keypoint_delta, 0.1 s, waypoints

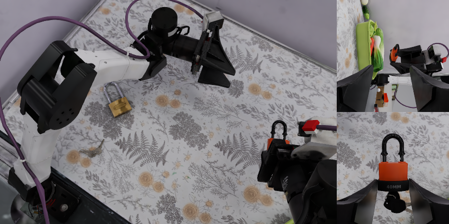R 226 554 109, 10 57 81, 99 0 -12, 48. L 139 565 299, 94 0 -35, -1 -100 -1, 61. Camera 762, 0 94 34, 100 0 0

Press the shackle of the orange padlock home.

R499500500545501494457501505 L491500502500506500499497500
